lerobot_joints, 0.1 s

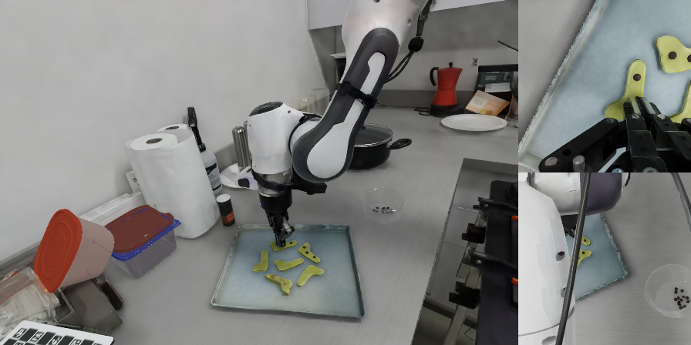R joints -5 45 22 -110 -31 149 -20, 575 199 26, 0 1 -100, -86 50 1, 6. Camera 251 594 488, 60 -66 -45, -77 -62 -13
{"j1.pos": -4.5, "j2.pos": 45.2, "j3.pos": 22.1, "j4.pos": -109.6, "j5.pos": -31.2, "j6.pos": 149.2, "j7.pos": -20.2, "grip.pos": 7}

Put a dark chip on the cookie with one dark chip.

{"j1.pos": -4.1, "j2.pos": 45.5, "j3.pos": 21.6, "j4.pos": -109.1, "j5.pos": -31.4, "j6.pos": 148.9, "j7.pos": -19.9, "grip.pos": 0}
